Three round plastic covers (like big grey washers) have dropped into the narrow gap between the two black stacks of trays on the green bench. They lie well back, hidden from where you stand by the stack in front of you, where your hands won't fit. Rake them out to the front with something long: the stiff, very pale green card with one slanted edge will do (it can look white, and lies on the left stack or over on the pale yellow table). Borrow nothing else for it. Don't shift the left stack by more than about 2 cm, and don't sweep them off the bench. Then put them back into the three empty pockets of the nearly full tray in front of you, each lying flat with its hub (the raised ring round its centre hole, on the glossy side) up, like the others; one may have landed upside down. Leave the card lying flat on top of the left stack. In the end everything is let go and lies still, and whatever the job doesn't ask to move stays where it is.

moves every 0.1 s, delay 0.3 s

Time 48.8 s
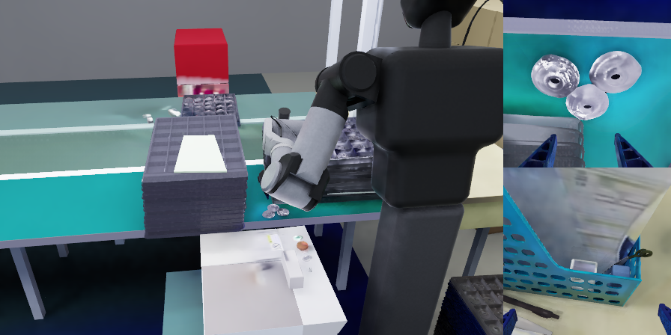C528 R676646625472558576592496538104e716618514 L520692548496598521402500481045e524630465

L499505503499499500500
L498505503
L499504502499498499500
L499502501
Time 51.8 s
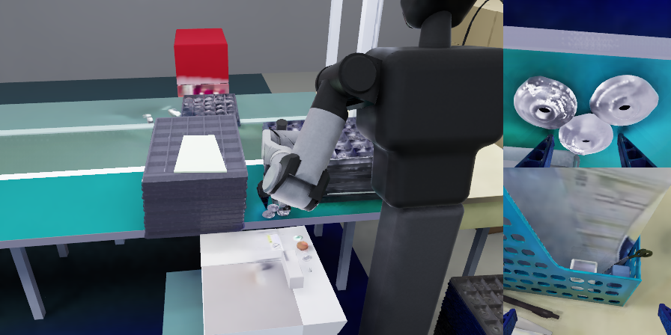C528 R676646625472558576592496538104e716618514 L519703550496598519403501478049e525632468

hold
hold
hold
hold
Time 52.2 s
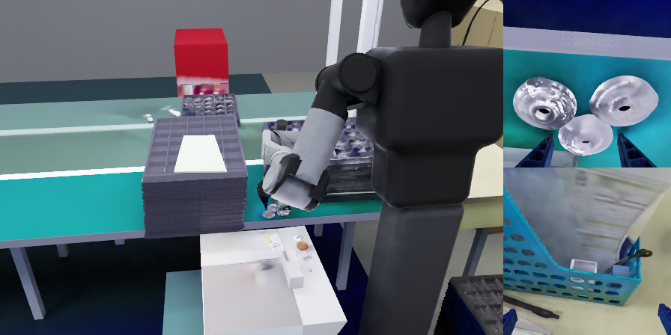C528 R676646625472558576592496538104e716618514 L519703550496598519402501478049e525632468

L500500500500500500475
L500500500500500500475
L500500500500500500485
L500500500500500500486
L500500500500500500486
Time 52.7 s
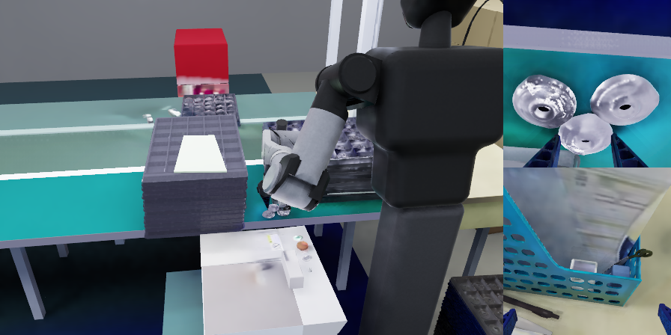C528 R676646625472558576592496538104e716618514 L519703550496598519402501478040e525632468

hold
L498495501
L496489501
L499472499498502500490
L503459496496504499490
L507448498492509499490
L508445497488512499490
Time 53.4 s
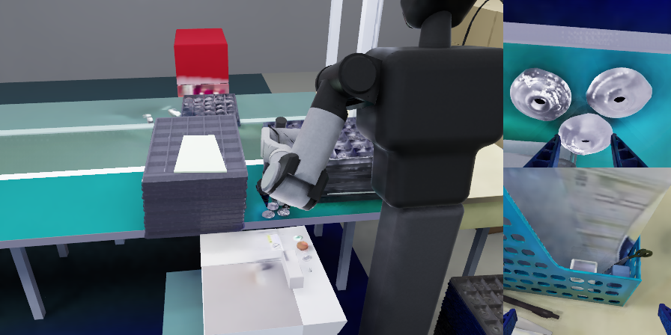C528 R676646625472558576592496538104e716618514 L518699549496598517402500478040e523631470

L510442502490514499490e436458547
L510443503491514499490e429435548
L512445505493515501490
L516446510496515500490
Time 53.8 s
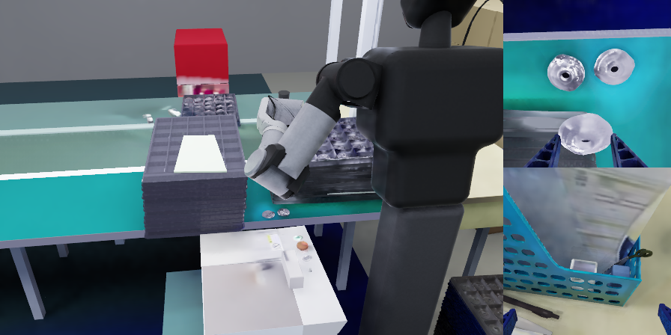C528 R676646625472558576592496538104e716618514 L522679547501600503400501490039e511626481

L522455516501518500490e482459543
L524465523504519500490e491468541
L527480525506519500490
L526490527508517500490
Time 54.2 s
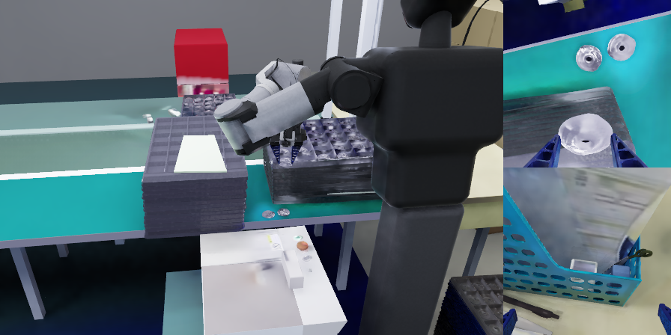C528 R676646625472558576592496538104e716618514 L528657549502600494401502511039e492605500

L518496516505511500490e500487517
L516498515505510500490e498482514
L516499517505511500490
L516500515505510500490
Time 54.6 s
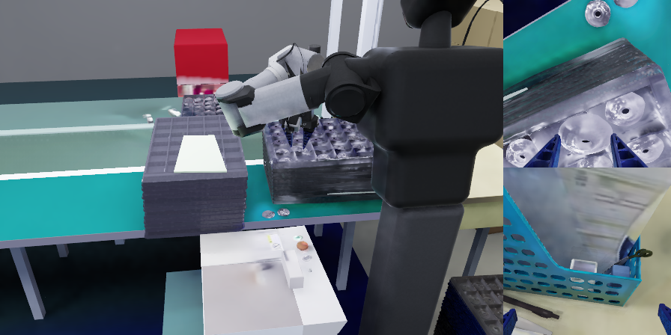C528 R676646625472558576592496538104e716618514 L538650558501600502406500534039e491598513

L510506510503506500490e500491507
L506511505501504500490e497486502
L502512503
L502510503500502500490
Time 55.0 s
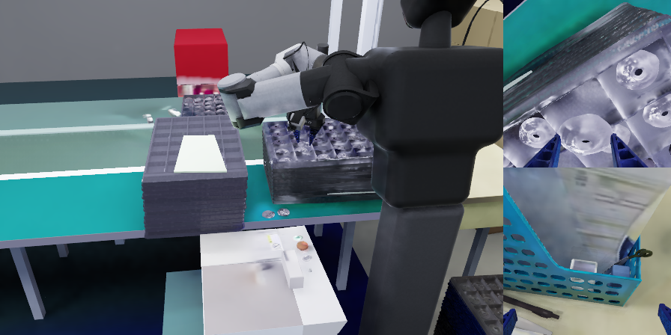C528 R676646625472558576592496538104e716618514 L544650564502600508411498546039e492595518

L503508503e498493500
L502507502e497490500
L501505501501501500490
L501505501
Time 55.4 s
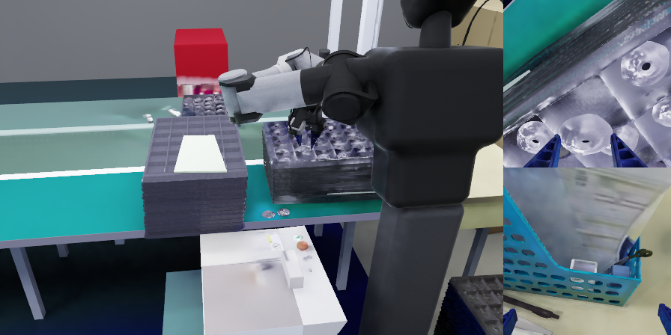C528 R676646625472558576592496538104e716618514 L545654566502600509413497549039e491592519

L502505500
L502505501
L502504501
L501502500e499494500
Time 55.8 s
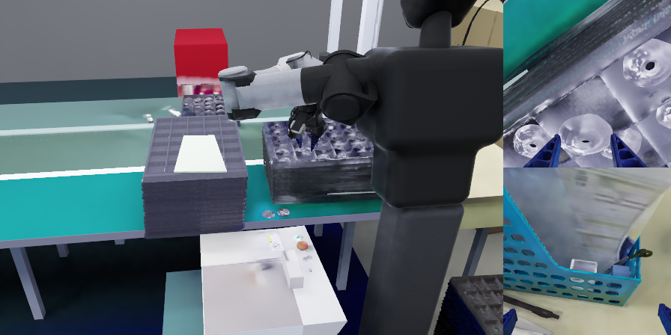C528 R676646625472558576592496538104e716618514 L546656567502599510413496550039e491591519

Le498493500
hold
hold
hold
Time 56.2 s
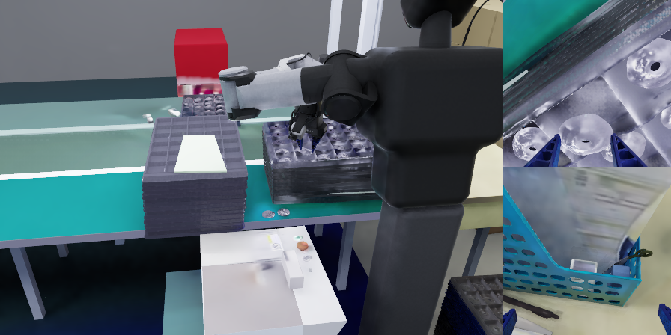C528 R676646625472558576592496538104e716618514 L546658567502599510413496550039e491591520

L501502499
L501504500
L501505500
L500504501
L499504501
L499505501
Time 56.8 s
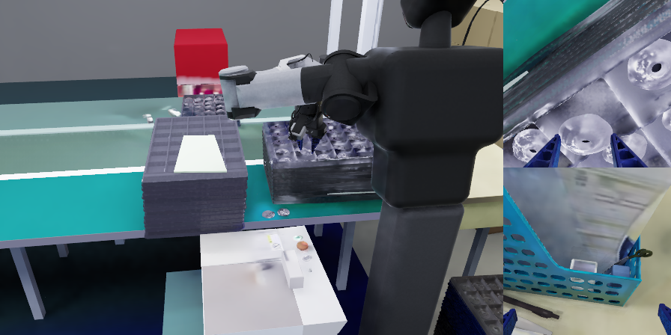C528 R676646625472558576592496538104e716618514 L546658567502599510413497550039e491590520

L500505500
L500505500
L500505501
L500504500
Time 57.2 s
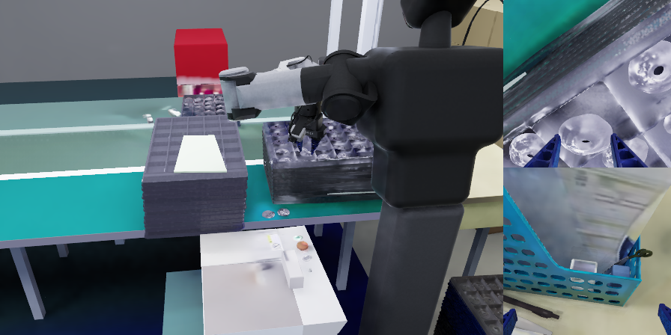C528 R676646625472558576592496538104e716618514 L546660567502599510413497550039e491591519

L500504500
L500505501
L500505501
L500504500
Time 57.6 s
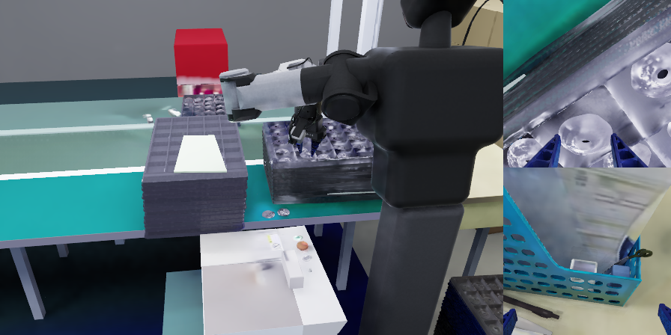C528 R676646625472558576592496538104e716618514 L546662568502599510413497550039e491592519

L500504500
L500504501
L500504501
L500504500
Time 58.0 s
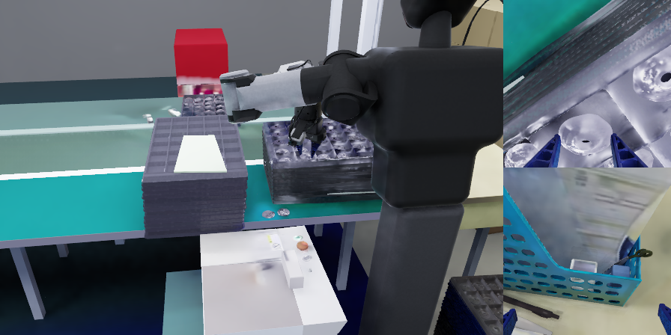C528 R676646625472558576592496538104e716618514 L546663568502599510413497550040e492593519

L500500500
L500500500
hold
hold
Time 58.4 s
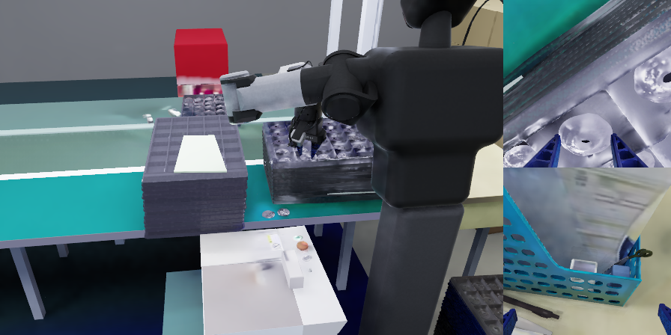C528 R676646625472558576592496538104e716618514 L547664568502599510413497550040e492593519

hold
hold
L500500500500500500514
L500500500500500500506
hold
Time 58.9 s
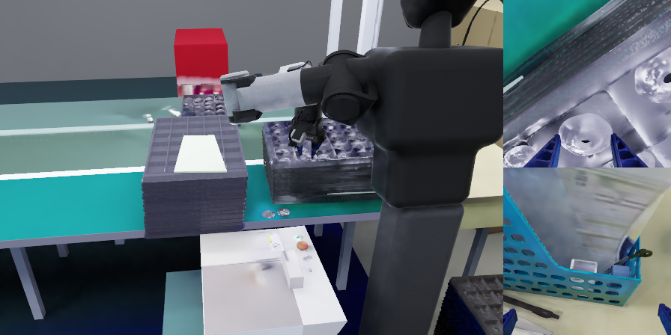C528 R676646625472558576592496538104e716618514 L547664568502599510413497550040e492593519

hold
hold
hold
hold
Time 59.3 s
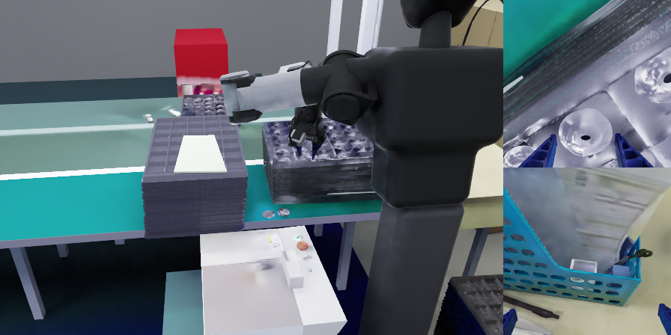C528 R676646625472558576592496538104e716618514 L547664568502599510413497550046e492593519

L500487499
L499474497
L494468493500500500500
L490469487498499500500
L482482481495499501500
L478494476493499501500
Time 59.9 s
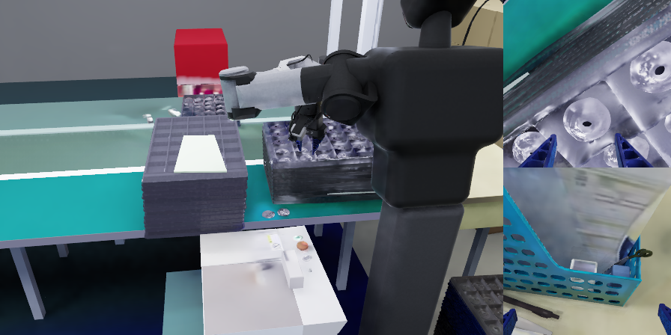C528 R676646625472558576592496538104e716618514 L547659567502600509413497550045e491591520

L479500476493498500500
L480507478495498500500
L479514477495498501500
L481516476494498501500
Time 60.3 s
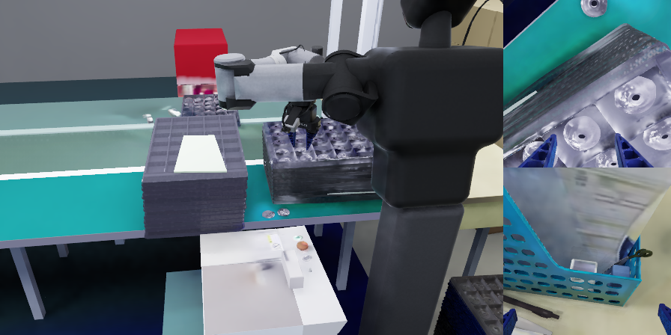C528 R676646625472558576592496538104e716618514 L539651558502600501413501549045e487580513

L485523483497498500500
L488530488500498500500e499497488
L490532488
L493533489500499500500
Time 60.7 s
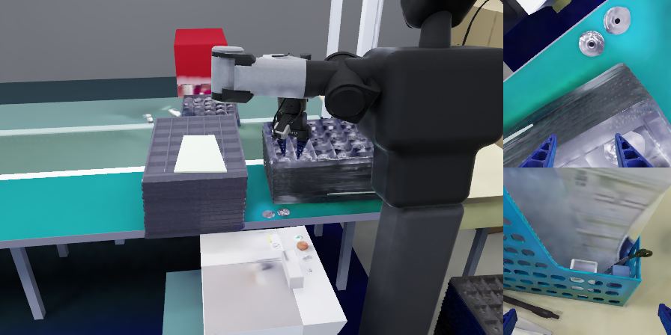C528 R676646625472558576592496538104e716618514 L532655550501600495412503547045e485574505

L495535492501498500500
L496534492501498500500
L498534493501499500500
L499535495501499500500
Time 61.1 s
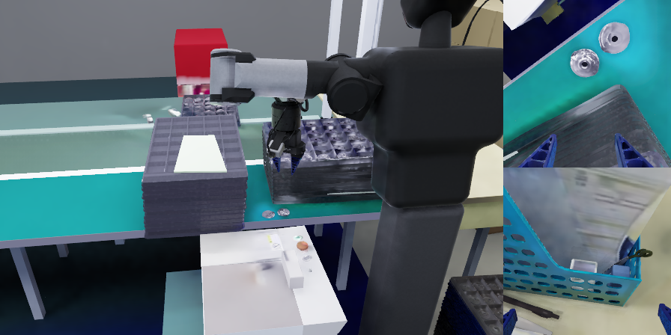C528 R676646625472558576592496538104e716618514 L527670547501600496411502545045e485576501

L500532495501498500500
L500520496
L500516497
L500516500
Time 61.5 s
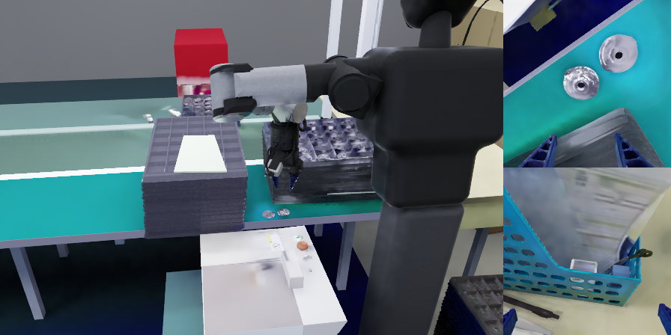C528 R676646625472558576592496538104e716618514 L527683545500600499410501544045e486585499

L500517498
L500513499501499500500
L499511499
L500509498
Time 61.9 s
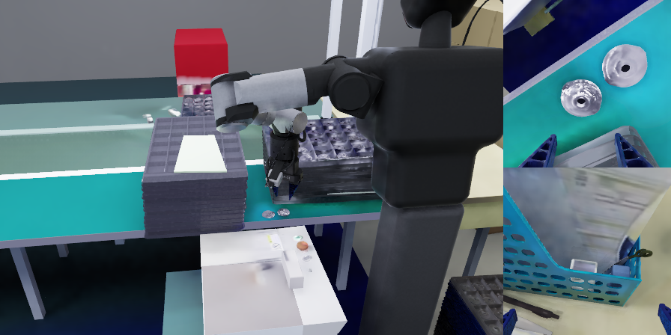C528 R676646625472558576592496538104e716618514 L527690545500600499410501543045e486590498

L500507499
L500506499
L500506500e502508496
L500506499e502508496
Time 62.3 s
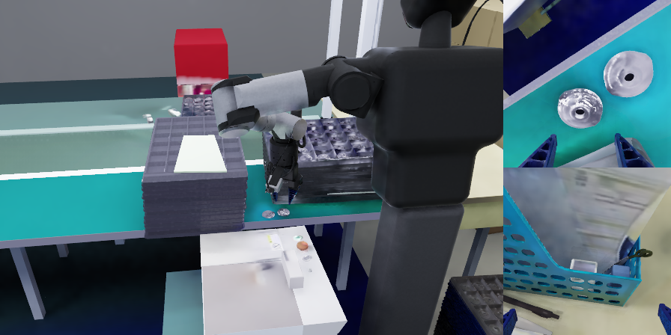C528 R676646625472558576592496538104e716618514 L526694544500600500409500542045e487593497

L500505500
L499503500
hold
hold
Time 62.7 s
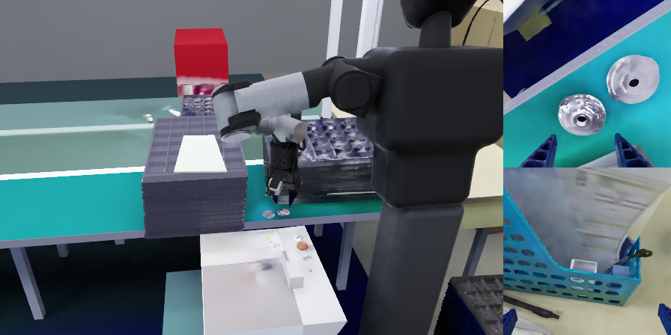C528 R676646625472558576592496538104e716618514 L527697544501600500409501542045e488596496

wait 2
L500503500500500500506
L501505500500500500506
L502505499
L501503499
L501504499
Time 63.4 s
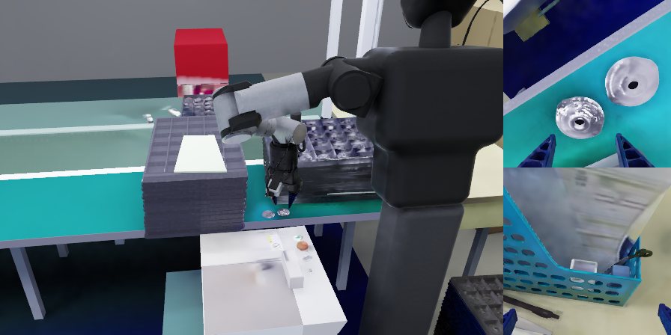C528 R676646625472558576592496538104e716618514 L526698544500600500409500542049e488597496

L501505500
L501504500
L500504500
L500505500
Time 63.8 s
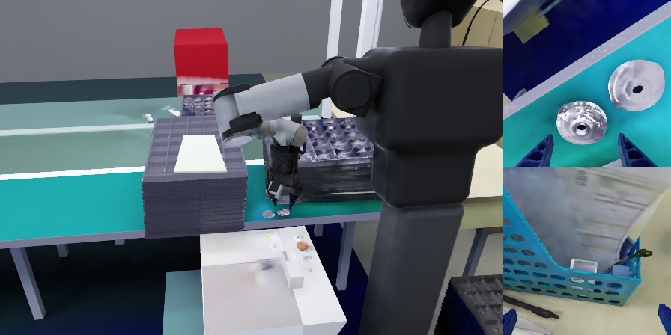C528 R676646625472558576592496538104e716618514 L527700544500600500409500542050e489598496

L500504500
L500503500
L501503500
L501504500
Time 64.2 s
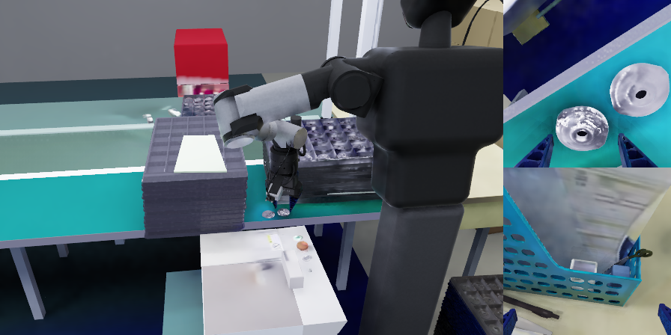C528 R676646625472558576592496538104e716618514 L527701544500600500409500542050e489599496

L500504500
L500503500
L500500500
hold
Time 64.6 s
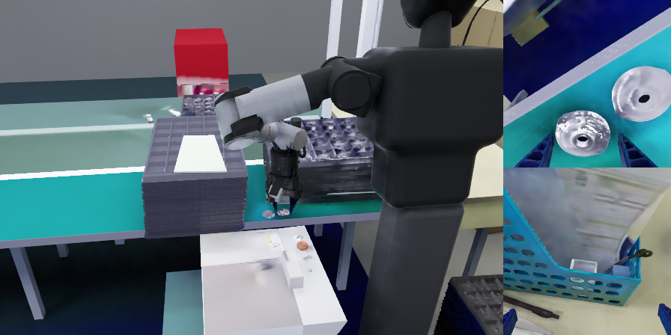C528 R676646625472558576592496538104e716618514 L527703544500600500409500542050e489600496

L500499500
L500498499
hold
hold
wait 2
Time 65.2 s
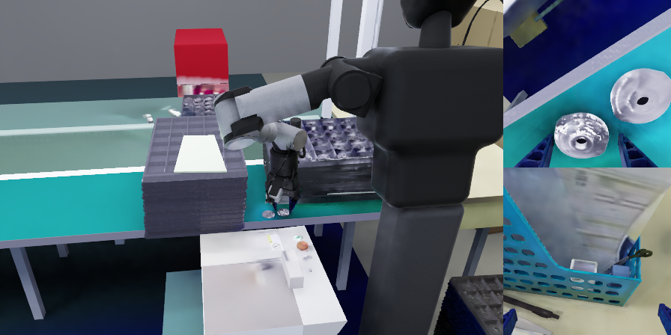C528 R676646625472558576592496538104e716618514 L527703543500600500409500542050e489600496

L501500501500500500474
L501500500500500500474
L500500500500500500485
L500500500500500500487
L500500500500500500487
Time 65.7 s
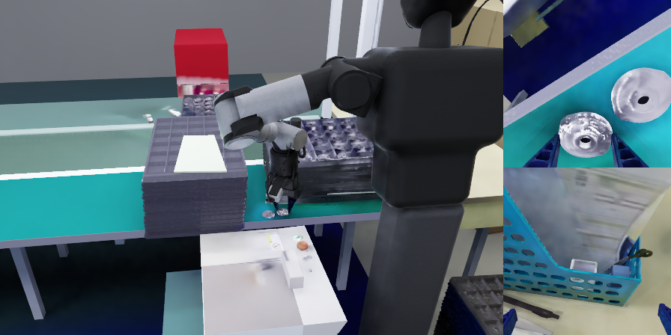C528 R676646625472558576592496538104e716618514 L527703543500600500409500542040e489600496

L500500500500500500487
L500485500
L500469501
L500453503499501500490
L501445505498502500490
L502442509499503500490
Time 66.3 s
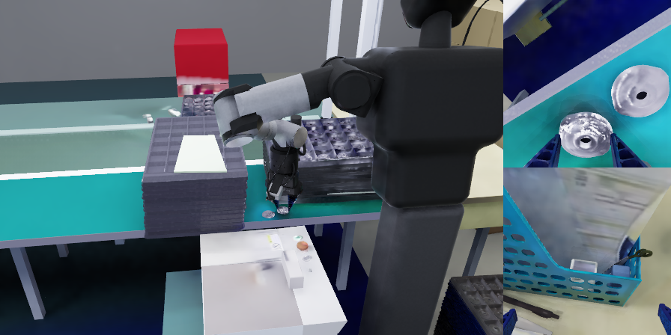C528 R676646625472558576592496538104e716618514 L527699543500600499409501541039e488597496

L503442509499503500490
L506443511499503500490
L509443513499503500490
L517450522501503499490e502502518
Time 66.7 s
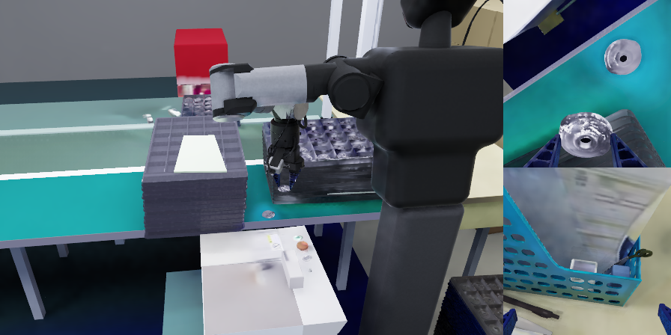C528 R676646625472558576592496538104e716618514 L527677544501600496410503543039e485582499

L523456529503503499490e504517527
L527473531505502498490
L525486531507502499490
L525493528506501499490
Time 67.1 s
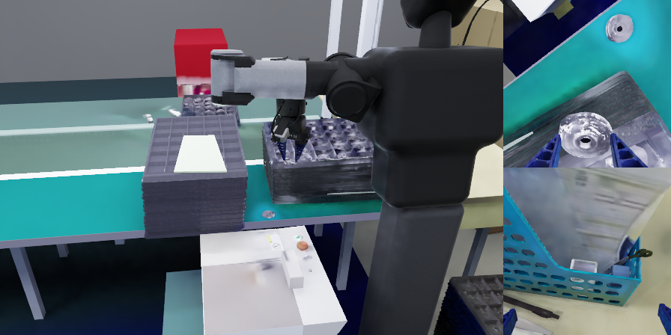C528 R676646625472558576592496538104e716618514 L533656550502600494411504546039e486576505

L516495518504501499490
L516497518505501499490e506501517
L521497524506501499490e509502522
L526496528507501498490
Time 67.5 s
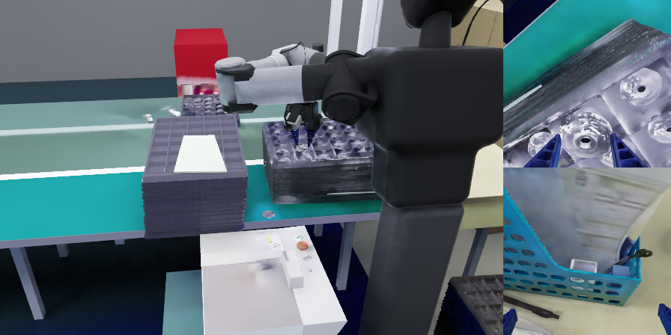C528 R676646625472558576592496538104e716618514 L543650561504600501413502548039e489584517

L516497518504500499490
L516498517504501499490
L519499523505501499490
L521499523505501499490e512500520
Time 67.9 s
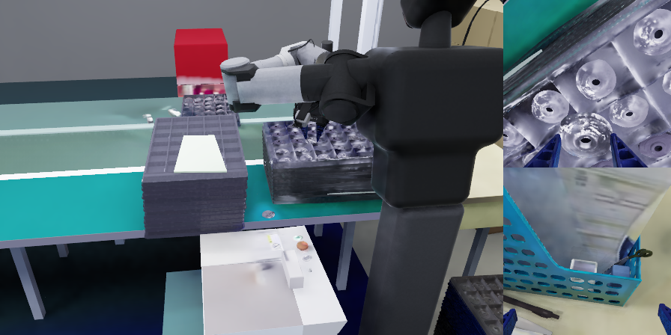C528 R676646625472558576592496538104e716618514 L551648570506599509413500549039e492586525

L515499517504500500490e508495515
L509506512
L506511507502500500490
L504512505
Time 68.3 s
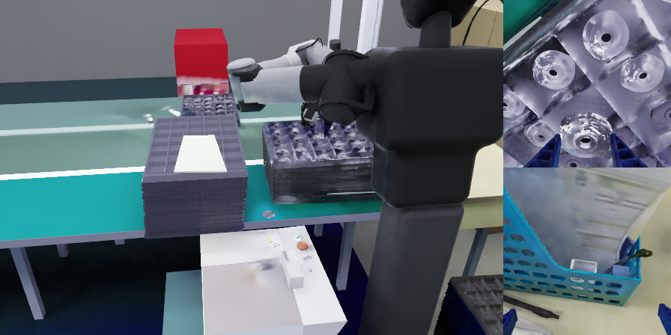C528 R676646625472558576592496538104e716618514 L558648577507599515414499550039e496588531

L503510503
L503508503
L502507503
L502506503501500499490e499499500
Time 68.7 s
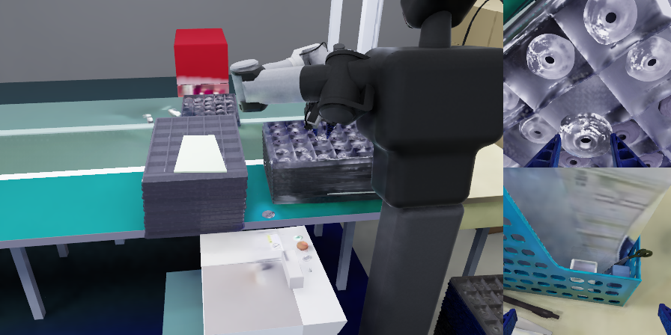C528 R676646625472558576592496538104e716618514 L561651581507598518414497550039e498590534

L501505502e499498499
L500505502
L502504502
L502504502
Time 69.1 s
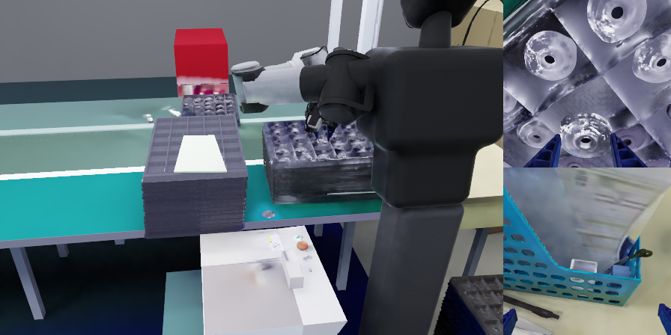C528 R676646625472558576592496538104e716618514 L562654582508598519414497550039e499591534

L500502501
hold
hold
hold
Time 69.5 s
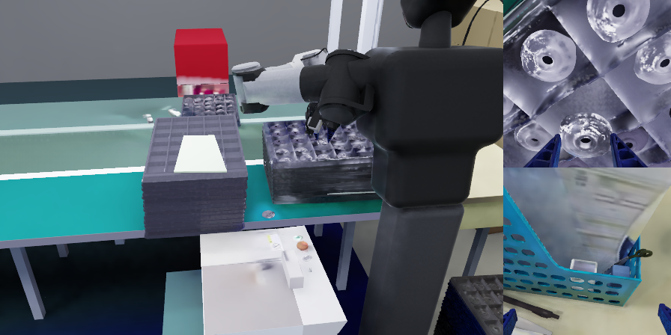C528 R676646625472558576592496538104e716618514 L562655583508598519414497550039e499592534

hold
L500502500
L500504501
L500506500500501501490
L500505500
L500505500
L500505500
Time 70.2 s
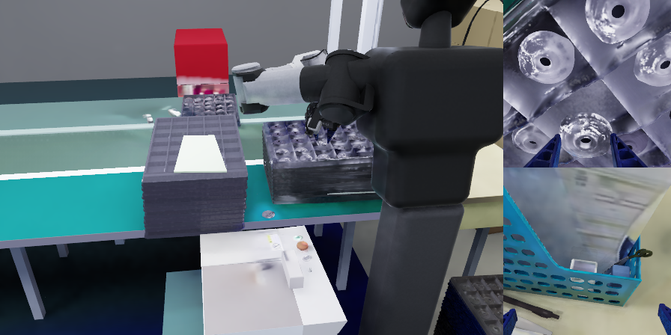C528 R676646625472558576592496538104e716618514 L562656583508598519414497550039e499592534

L500504500
L500504500
L500505501
L500505500
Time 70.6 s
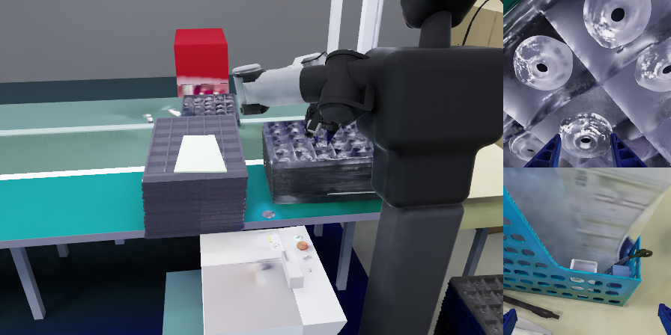C528 R676646625472558576592496538104e716618514 L562658583507598519414496551039e499593534

L500504500
L501505500
L501504500
L500504500
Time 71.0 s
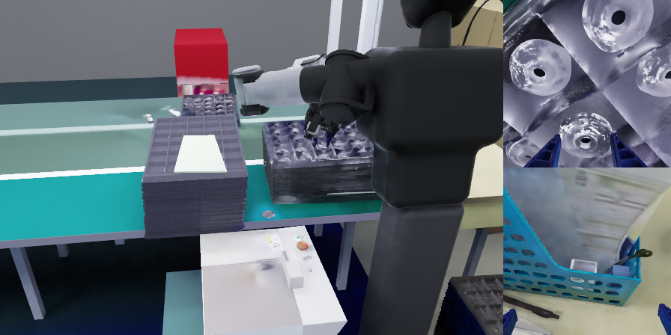C528 R676646625472558576592496538104e716618514 L562660583507598519414496551039e499594534

L500504501
L500504500
L501503500
L501503500
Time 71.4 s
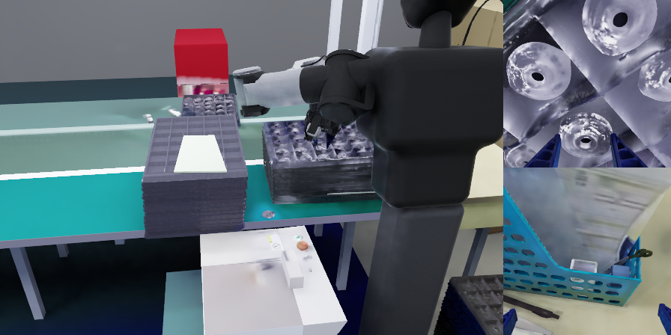C528 R676646625472558576592496538104e716618514 L562661583507598519414496551039e500594533

L501504500
L500500500
L500500500
hold
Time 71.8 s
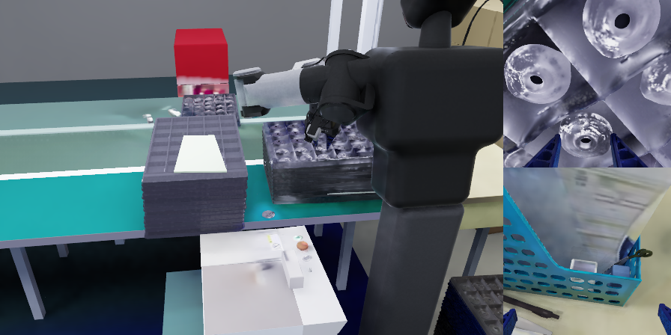C528 R676646625472558576592496538104e716618514 L562662583507598519414496551039e500595533

hold
hold
hold
L500500500500500500514
